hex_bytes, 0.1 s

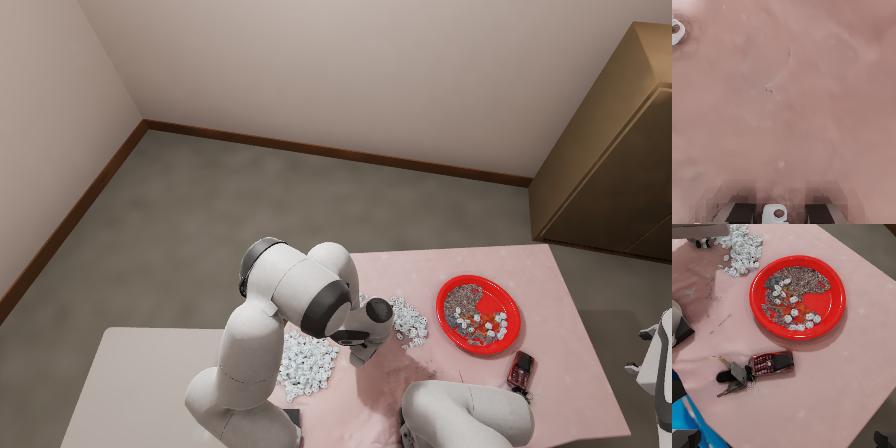R 642 829 227, -24 95 21, 66 0 75, 78. L 92 1190 353, 0 100 -1, -59 -1 -80, 23. Camera 1199, -2 82 57, 100 2 0

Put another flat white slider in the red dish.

800800800800800800000800800800800800800C35
